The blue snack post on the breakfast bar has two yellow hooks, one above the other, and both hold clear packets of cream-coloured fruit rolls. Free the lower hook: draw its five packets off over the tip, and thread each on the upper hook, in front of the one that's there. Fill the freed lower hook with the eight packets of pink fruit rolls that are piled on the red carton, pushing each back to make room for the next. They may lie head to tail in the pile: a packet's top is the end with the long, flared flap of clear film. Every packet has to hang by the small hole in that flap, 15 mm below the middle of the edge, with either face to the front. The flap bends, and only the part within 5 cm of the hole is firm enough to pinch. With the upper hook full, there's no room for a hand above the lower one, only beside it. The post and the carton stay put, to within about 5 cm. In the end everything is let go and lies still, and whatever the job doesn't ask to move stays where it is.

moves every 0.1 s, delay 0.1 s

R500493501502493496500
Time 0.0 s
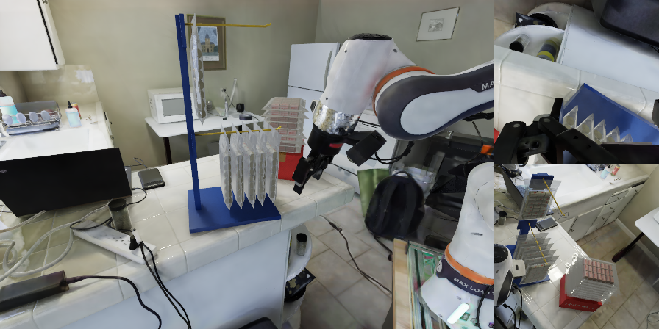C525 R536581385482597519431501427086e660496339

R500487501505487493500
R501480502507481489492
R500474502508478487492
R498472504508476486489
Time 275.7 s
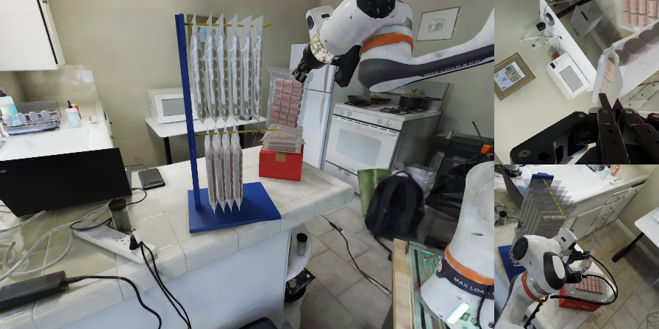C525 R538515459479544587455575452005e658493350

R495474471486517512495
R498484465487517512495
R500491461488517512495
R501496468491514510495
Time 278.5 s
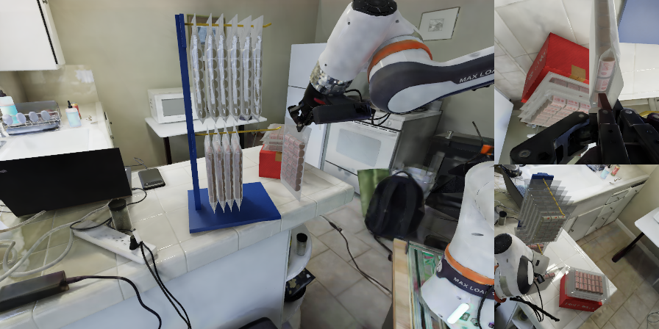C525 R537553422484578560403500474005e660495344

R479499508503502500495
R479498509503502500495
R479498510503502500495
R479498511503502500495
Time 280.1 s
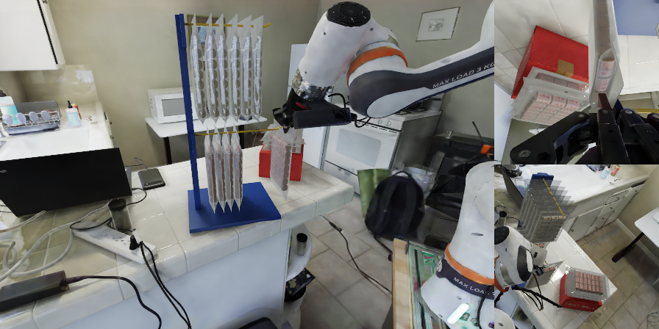C525 R528554424485576563403500477005e651492348

R504499499
R504499499
R504499499
R504499499
R504499499
R504499499
R504500499
R504501499
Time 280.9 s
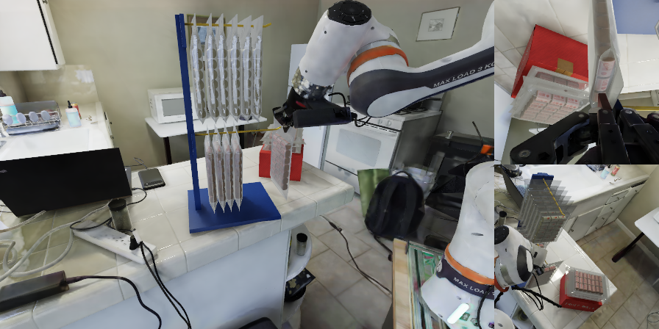C525 R528553424484576563403499477005e651492348

R503502499
R503503499
R502502500
R502502500
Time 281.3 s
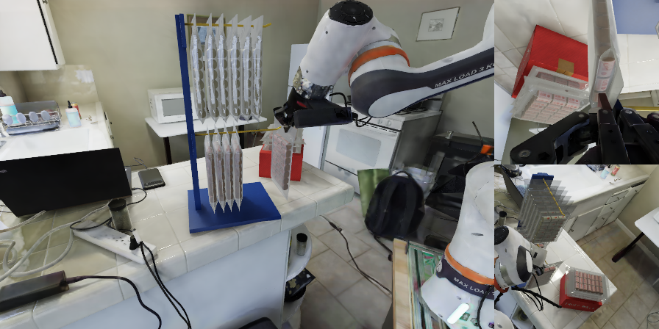C525 R528554424485576563403500477005e652492348

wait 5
R498499500
R496499500
R493499499
R490499499
R488500498
R485500498
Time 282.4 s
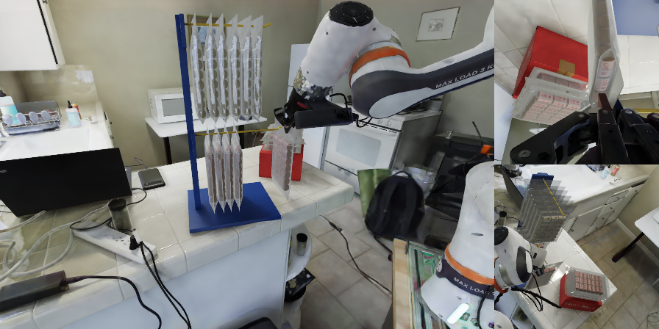C525 R529554424485576563403500477005e652492347

R483501498
R480502498
R479503499
R478504499
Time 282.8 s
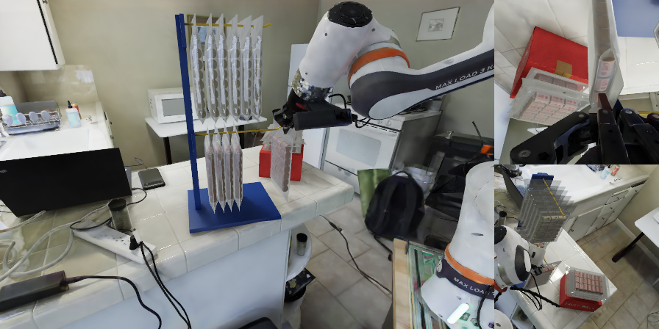C525 R527554423485576563403500476005e651492348

R477504499
R478503498
R477504497
R477505497
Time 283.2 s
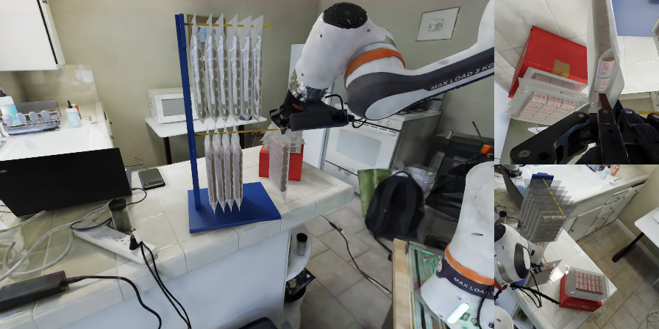C525 R525554423485576563403501476005e649492348

R479504498
R482503499
R485502499
R487501500
